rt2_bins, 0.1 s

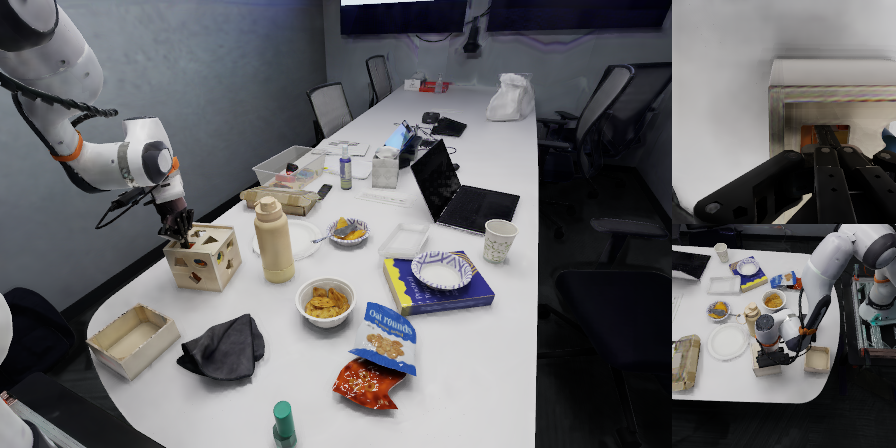R 522 295 135, 0 0 -100, 98 22 0, 0. Camera 27 -412 649, 76 37 -53, 41 -91 -4

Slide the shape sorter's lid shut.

0 128 128 128 128 128 128 254
